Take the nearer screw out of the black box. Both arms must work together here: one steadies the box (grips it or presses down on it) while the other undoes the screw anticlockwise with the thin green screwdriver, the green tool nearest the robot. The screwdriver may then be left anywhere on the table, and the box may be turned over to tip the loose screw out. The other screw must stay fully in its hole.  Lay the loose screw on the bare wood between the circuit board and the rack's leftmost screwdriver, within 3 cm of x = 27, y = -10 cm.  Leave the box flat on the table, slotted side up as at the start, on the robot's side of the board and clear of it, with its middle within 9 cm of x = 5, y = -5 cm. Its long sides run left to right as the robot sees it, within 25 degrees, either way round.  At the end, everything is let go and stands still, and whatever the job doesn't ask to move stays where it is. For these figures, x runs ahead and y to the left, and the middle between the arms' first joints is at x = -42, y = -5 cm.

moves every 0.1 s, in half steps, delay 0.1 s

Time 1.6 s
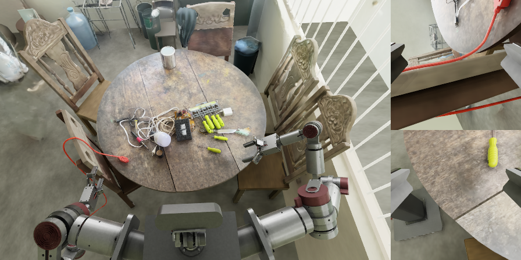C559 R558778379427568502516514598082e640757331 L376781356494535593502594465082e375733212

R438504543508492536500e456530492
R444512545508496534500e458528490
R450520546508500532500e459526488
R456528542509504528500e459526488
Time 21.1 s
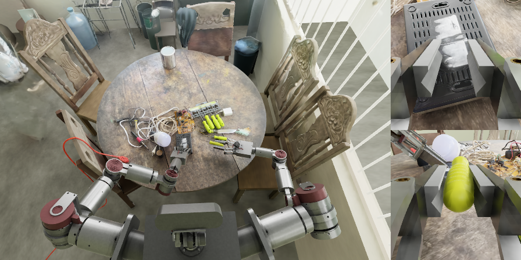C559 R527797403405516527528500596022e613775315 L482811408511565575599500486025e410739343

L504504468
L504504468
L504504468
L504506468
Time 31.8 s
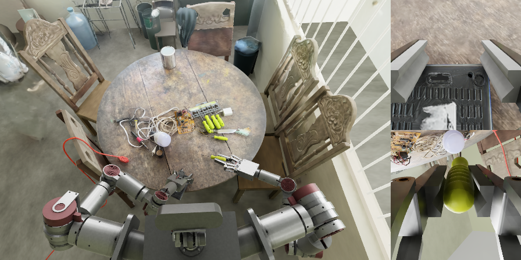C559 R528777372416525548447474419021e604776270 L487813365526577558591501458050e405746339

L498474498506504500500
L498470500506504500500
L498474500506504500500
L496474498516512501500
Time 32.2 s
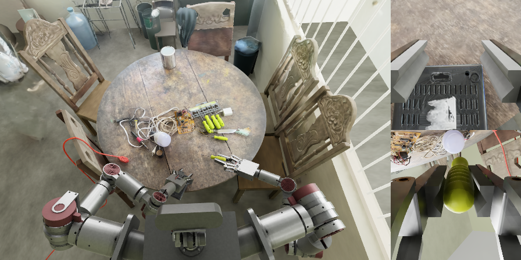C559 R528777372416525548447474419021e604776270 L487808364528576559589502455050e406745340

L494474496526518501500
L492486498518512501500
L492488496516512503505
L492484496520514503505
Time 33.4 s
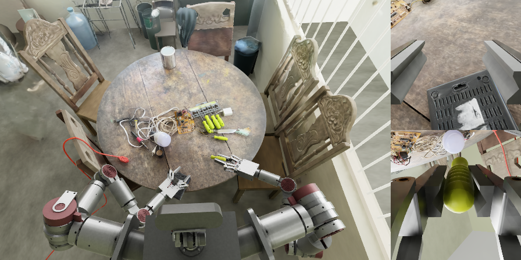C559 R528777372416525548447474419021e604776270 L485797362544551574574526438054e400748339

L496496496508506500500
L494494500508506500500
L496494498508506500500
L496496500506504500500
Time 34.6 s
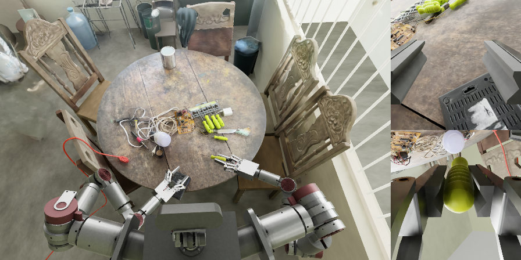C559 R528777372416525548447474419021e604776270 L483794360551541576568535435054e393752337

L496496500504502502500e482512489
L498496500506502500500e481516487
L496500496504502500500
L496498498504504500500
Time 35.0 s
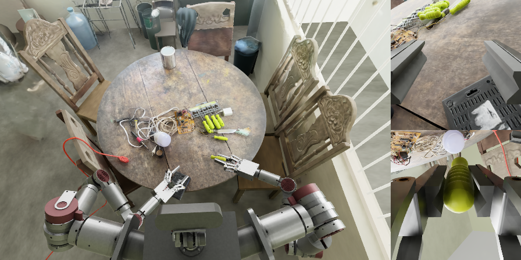C559 R528777372416525548447474419021e604776270 L483793360553538576566539435054e390753336

hold
hold
hold
hold
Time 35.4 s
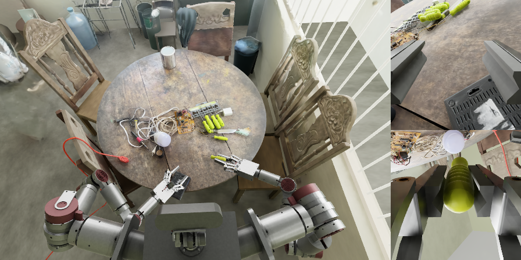C559 R528777372416525548447474419021e604776270 L483793360553537576565540435054e389754335

L494508490500498502500e506512490
L478528461504494504500e516540463
L462542424508490506500e523568427
L451542392508488506500e529582397
L450528375506486504500e529578385
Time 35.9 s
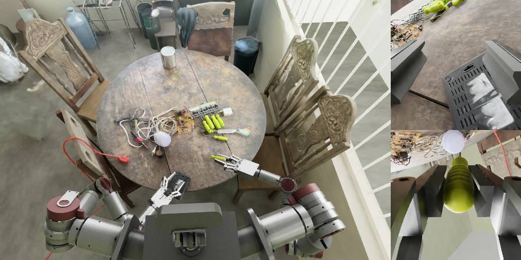C559 R528777372416525548447474419021e604776270 L476798351548535581567545441054e392762327

L457510386504488502500e527560393
L474500421500492500500e515536427
L490500463e506514468
L498502490
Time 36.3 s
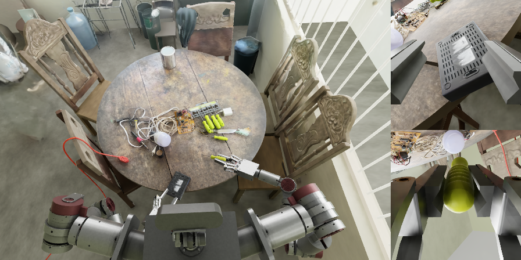C559 R528777372416525548447474419021e604776270 L469800332541534585570548447054e396773309

hold
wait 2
L498504498502502502500e498500500
L496518494509506512500e502502494
L495536488519508527500e509506484
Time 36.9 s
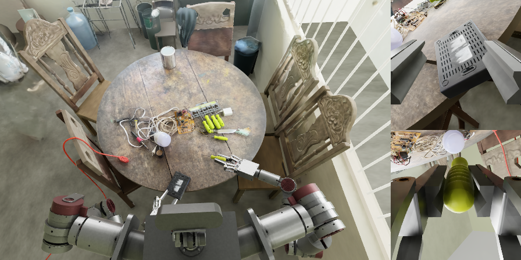C559 R528777372416525548447474419021e604776270 L469801331541533585569550447054e397773308

L491548484528510537500e515508475
L489552481534512544500e517510469
L487548483540514548500e520510467
L489540485542514550500e520510463
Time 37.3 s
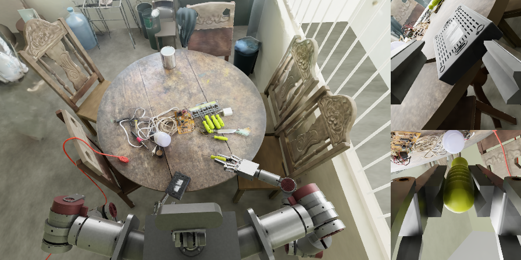C559 R528777372416525548447474419021e604776270 L467810329540525588547577457054e400775303

L490530490544512548500e520508463
L494518492544510542500e520508461
L498506496542508536500e518506465
L500498498535506528500e513504471
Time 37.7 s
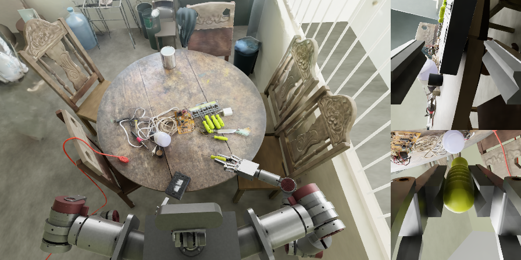C559 R528777372416525548447474419021e604776270 L465816327541509591513598484054e403776296

L500494498527504519500e509502478
L500494498516502511500e507502488
L500498498506502504500e502500496
hold
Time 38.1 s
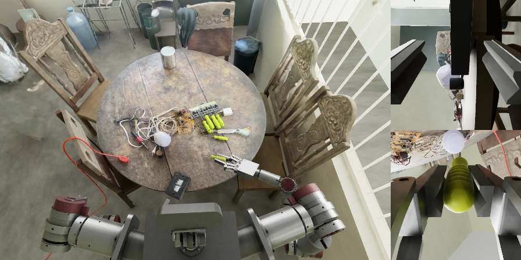C559 R528777372416525548447474419021e604776270 L465815327543499591501600500054e405777292

hold
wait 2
L506504510
L511506521
L513506527
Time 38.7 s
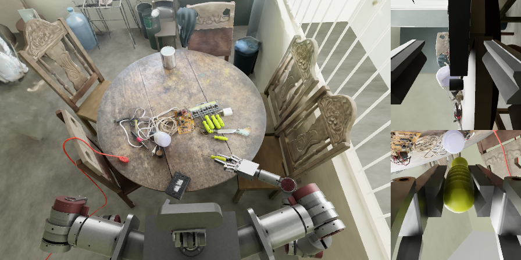C559 R528777372416525548447474419021e604776270 L465815328543500590500600500054e406777292

L513506527
L509504518
L507500514e488500503
L507500516e486500505
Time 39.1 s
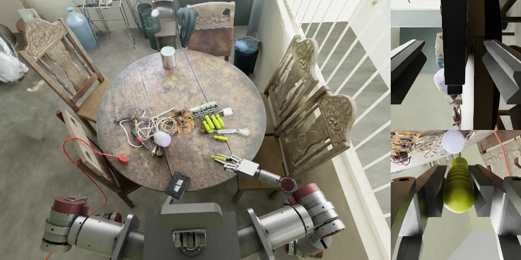C559 R528777372416525548447474419021e604776270 L468816332543499590500600501054e406776295

L503502518500500500496
L505500516
L504498510500500500460
L502500504500500500460
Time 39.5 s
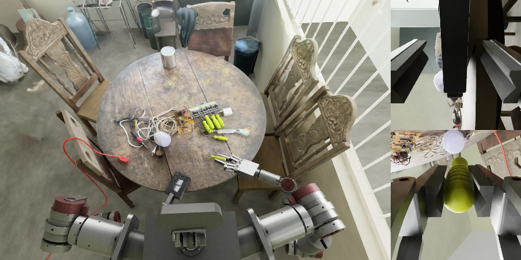C559 R528777372416525548447474419021e604776270 L469816335543499590500600501045e405776296

L500500502500498500462
L500500500500498500478
L500500500500500500478
L500500500500500500478
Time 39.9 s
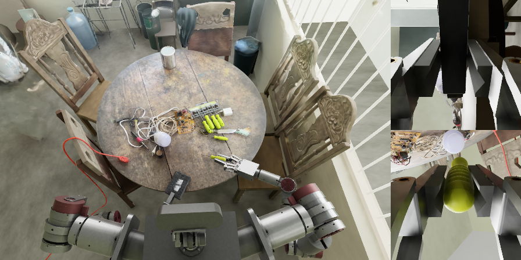C559 R528777372416525548447474419021e604776270 L469816336543499590500600501024e405776296

L500490502
L500480500
L504456510504500506490
L505436522507500512490
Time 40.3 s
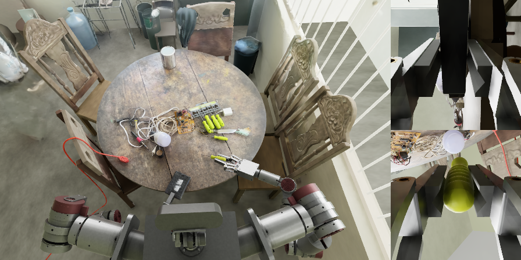C559 R528777372416525548447474419021e604776270 L469814335542500591499600500024e405775298

L508420532507500514490e489482562
L508414534509500516490e487478561
L503448522506500506490
L502484510
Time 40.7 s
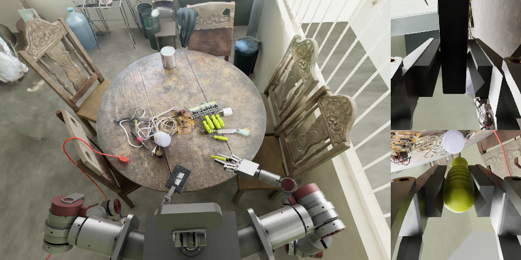C559 R528777372416525548447474419021e604776270 L471799340543500590487599506024e404772309

hold
hold
L502500506502500504490e500498504
L507502520505500512490e501494512
L514504541511500523490e503488524
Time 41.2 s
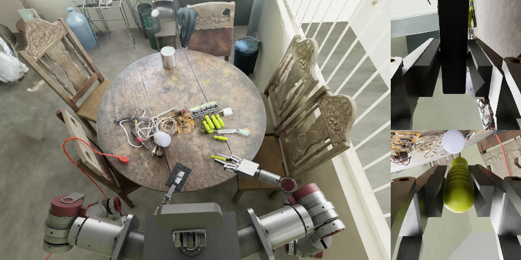C559 R528777372416525548447474419021e604776270 L472798342543500590485599507024e404771311

L523504561516500533490e506482534
L526502577522500541490e508474542
L528500591524498545490e508470548
L529494603524498549490e510464551
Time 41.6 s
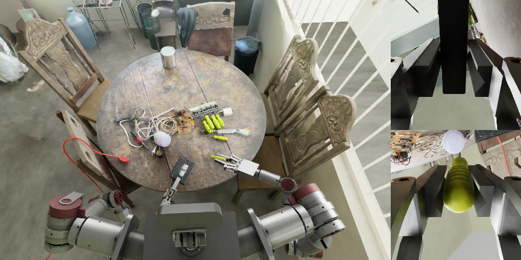C559 R528777372416525548447474419021e604776270 L476800355543500590459589519024e405767318

L529488609526498551490e509460555
L525480613526496549490e510458553
L521476611522494545490e508456548
L519472605520496541490e506456544
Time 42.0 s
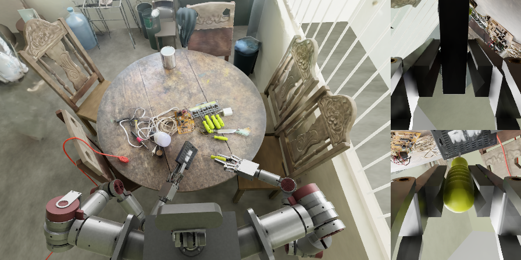C559 R528777372416525548447474419021e604776270 L482798377541500591429563532024e407759328

L516470593518496537490e504460538
L512470577515496531490e505464530
L509476557509496522490e503472522
L504484534505498512490e501482514
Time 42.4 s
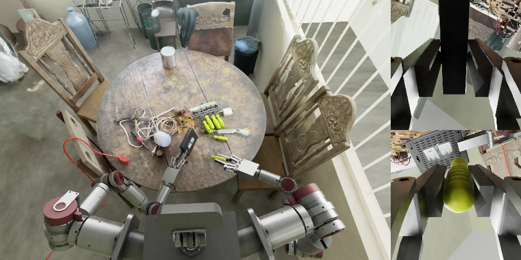C559 R528777372416525548447474419021e604776270 L485793394539500592415538536024e408752335

L501492514e500492506
L500496504
hold
hold
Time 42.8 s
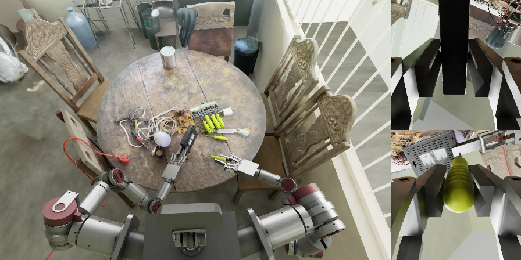C559 R528777372416525548447474419021e604776270 L485792397538500592413534536024e408750336

hold
R487512513502502500490e488502505
R456538542502502498490e465506524
R427558557502502496490e448508542
R430542545504500496490e456506536
R463516518e477502519
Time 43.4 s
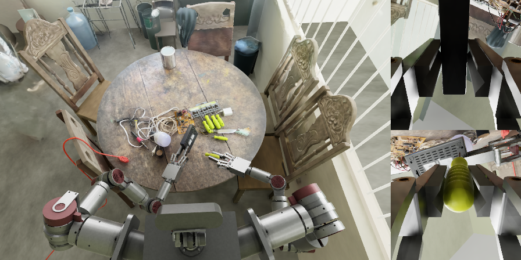C559 R519786380417526549445477420021e598777274 L485792397538500592413534536024e408750336

R492500506
hold
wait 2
R496500500502498500490
R494502500504496498490
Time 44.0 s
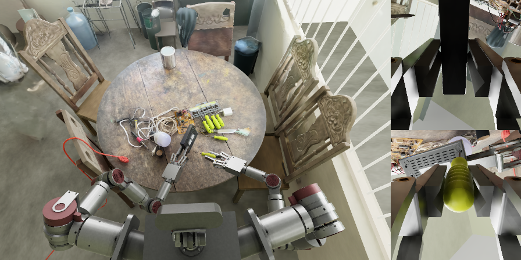C559 R516787381417526549445478419021e596777275 L485792397538500592413534536024e408750336

R492502500506496498490
R494502498506498498490
R496502500504498498490e522504505
R496504502504496498490e524504509
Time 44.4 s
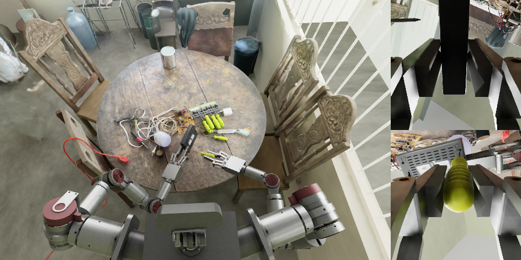C559 R514787381416525548447482417021e596778276 L485792397538500592413534536024e408750336

R498506504506496496490
R498502504506498498490
R498500502
R496502502504498498490
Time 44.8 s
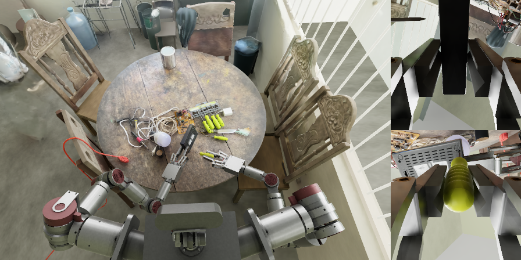C559 R513787382415524548448486416021e598778277 L485792397538500592413534536024e408750336

R496504502506496498490
R496502504
R498502504504498498490
R498502502506498498490e514502507
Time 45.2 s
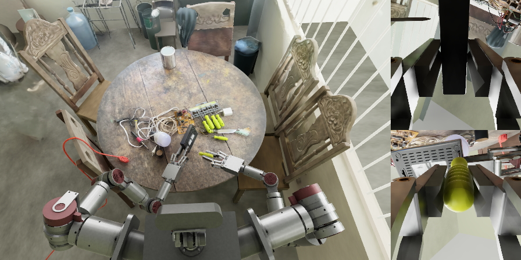C559 R512788382415524547450489414021e599778278 L485792397538500592413534536024e408750336

R498502502504498498490e512502507
R498504502504498498490
hold
hold
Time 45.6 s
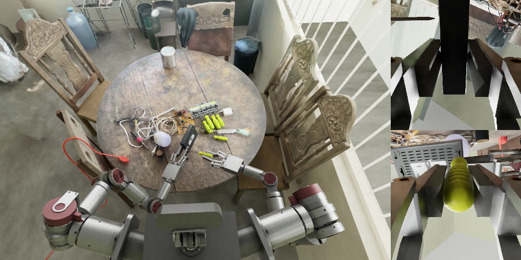C559 R512788383414523546451493413021e600779279 L485792397538500592413534536024e408750336

hold
hold
R498500502502498500490
R496500504504496498490
R498500504
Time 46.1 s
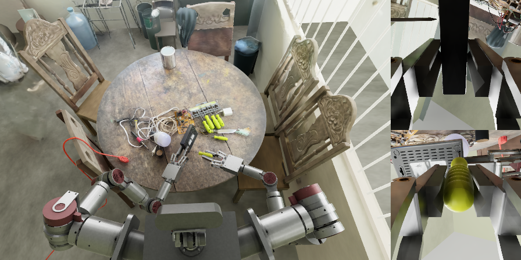C559 R512788383414523546452494413021e600779280 L485792397538500592413534536024e408750336

R498500504506498498490
hold
R496502502502498500490
R496502502504498498490
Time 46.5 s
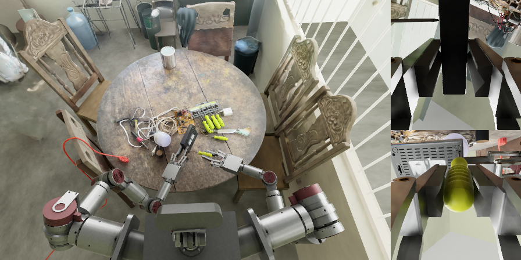C559 R511788384414522545453497412021e600779281 L485792397538500592413534536024e408750336

R496502502506498498490
R496502502506496498490
hold
hold
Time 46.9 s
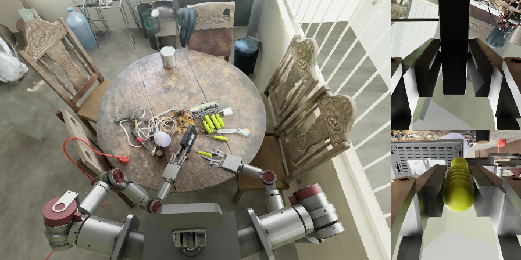C559 R510789384413522545454500411021e600779282 L485792397538500592413534536024e408750336

hold
hold
R500502500
R498504502502498500490
R496504500504498500490
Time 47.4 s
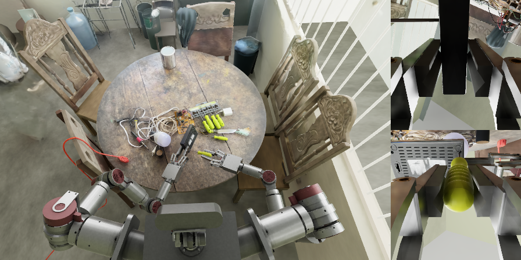C559 R510789384413521544455501411021e600779282 L485792397538500592413534536024e408750336

R496502500504498498490
R496502500504498498490
R496502502504498498490
R496504502504498498490
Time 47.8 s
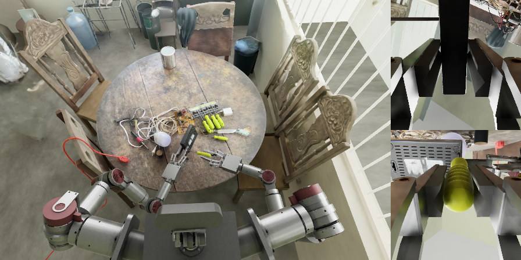C559 R509790384412521543456504410021e600779283 L485792397538500592413534536024e408750336

hold
hold
hold
hold
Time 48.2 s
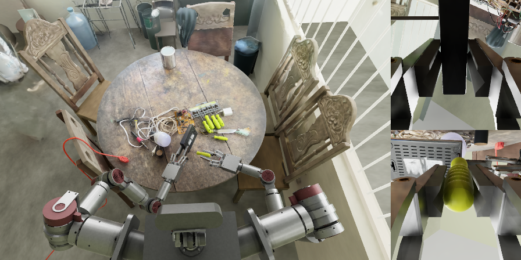C559 R509790384412521543457506410021e600779284 L485792397538500592413534536024e408750336

hold
R500498502
R502498504
R500496502
R500494502
R498494502
R498494500
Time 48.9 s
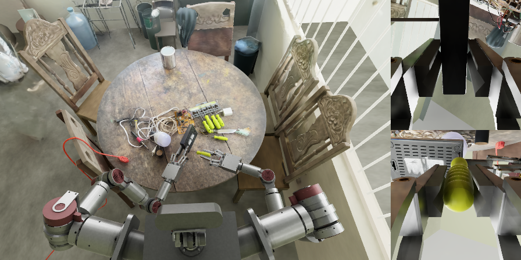C559 R509789385412521543457506410021e600779284 L485792397538500592413534536024e408750336

R500496500
hold
hold
hold
R498500500
R498500502
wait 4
R498500500514494495490
R498502498531490487490
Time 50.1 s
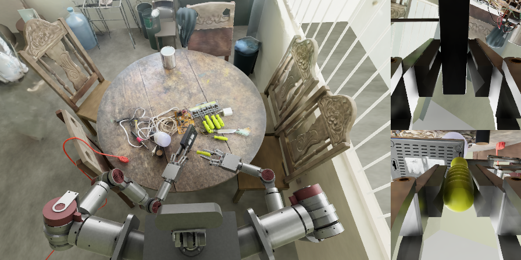C559 R509789385412521543458509410021e601779285 L485792397538500592413534536024e408750336

R500502498533488486490
R500502498533488486490
R500500500533488486490
R500500500533490486490
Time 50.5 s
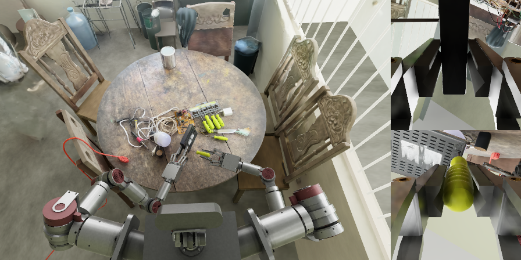C559 R508789385411520540468535412021e603780287 L485792397538500593413534536024e408750336

R502500500518494493490
hold
hold
hold
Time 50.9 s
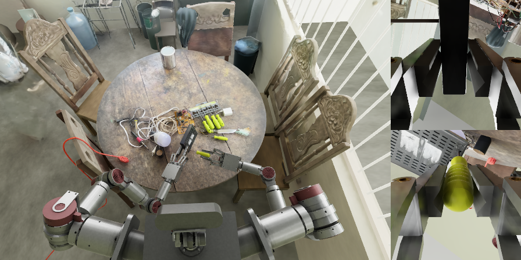C559 R508789384410520539473547416021e605780288 L485792397538500593413534536024e408750336

hold
R498502500514494493490
R498504500531490487490
R500502500535490486490
R500502498531490485490
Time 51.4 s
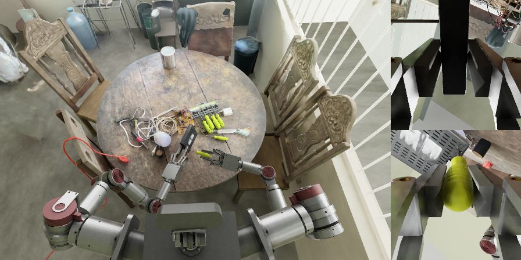C559 R508789384410520538481560422021e606780290 L485792397538500593413534536024e408750337

R502502498533488486490
R502504500533488486490
R502504500533488486490
R502502500533488486490
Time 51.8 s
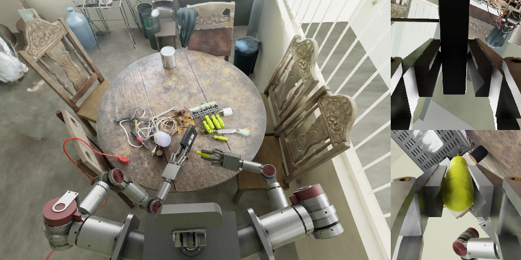C559 R508790384409521535494579439021e608780292 L485792397538500593413534536024e408750337

R502500500518494493490
hold
hold
hold
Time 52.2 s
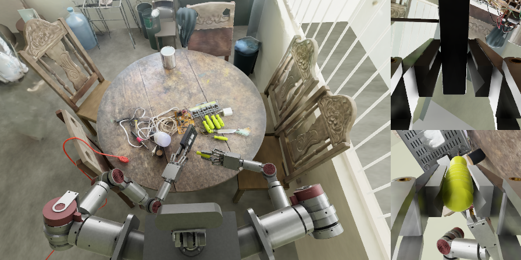C559 R508790384408521534501585448021e609779294 L485792397538500592413534536024e408750337

hold
R500502500514494493490
R500504500529490487490
R500504500533490486490
R500504500533488486490
R502504500533488486490
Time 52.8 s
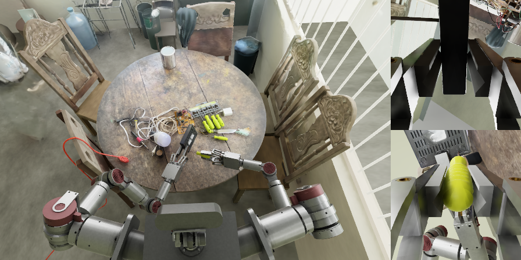C559 R508790384408523532512594467021e611779295 L485792397538500593413534536024e408750337

R502504500533488486490
R502504500535488486490
R502502502535490486490
R502502502533490486490
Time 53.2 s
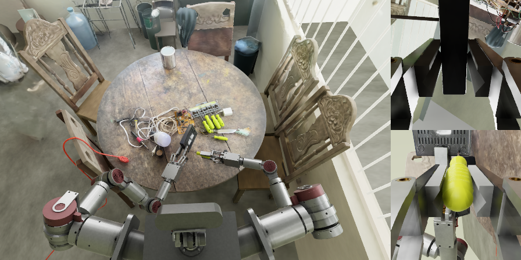C559 R508791383408525530524597493021e613779298 L485792397538500593413534536024e408750337

R502502502533488486490
R504502502533488486490
R502502502533488486490
R502502502518494491490
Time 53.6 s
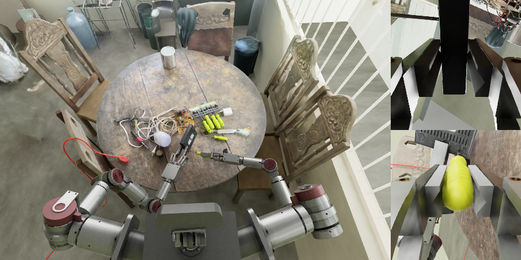C559 R509792383408527528533592519021e615779300 L485792397538500593413534535024e408750337

hold
hold
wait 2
R500502500516494493490
R502502500531490487490
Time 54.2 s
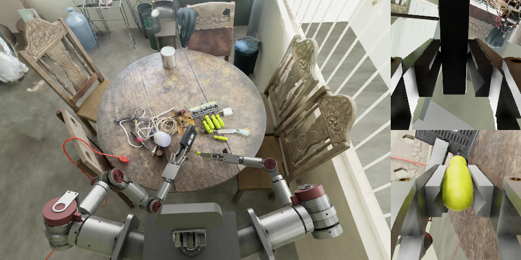C559 R509792383408529528536589527021e615778301 L485792397538500593413534535024e408750337

R502502502533490486490
R502502502533488486490
R502502502535488486490
R502500502533488486490
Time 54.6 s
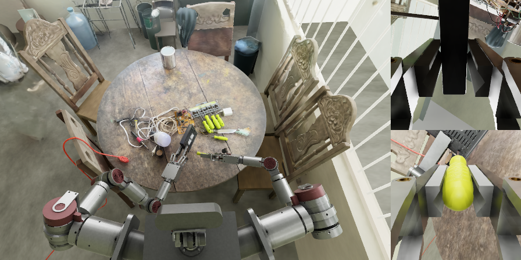C559 R509792384409531527541575551021e617778303 L485792397538500593413534535024e408750337

R502500502533488486490
R502500504535488486490
R502500504533490486490
R502498504533490486490
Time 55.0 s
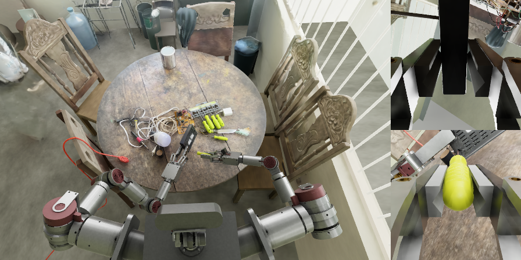C559 R509792384410534528543555571021e619777305 L485792397538500593413534536024e408750337

R502498504535488486490
R502498504535488486490
R502498504535488486490
R502498502533488486490
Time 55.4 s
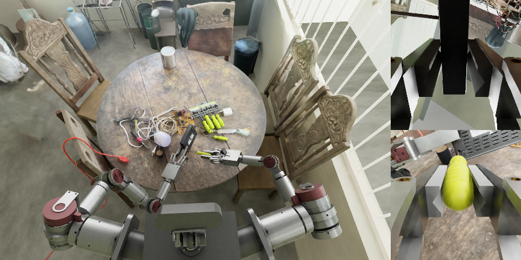C559 R510792384412537529541530586021e622776307 L485792397538500593413534536024e408750337

R502498502533490486490
R502498504535488486490
R500498504535488486490
R500498502533490486490
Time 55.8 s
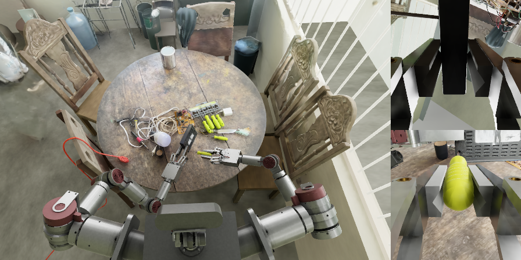C559 R510792385413539531534502594021e624776308 L485792397538500593413534535024e408750337

R500498502518494493490
hold
hold
hold
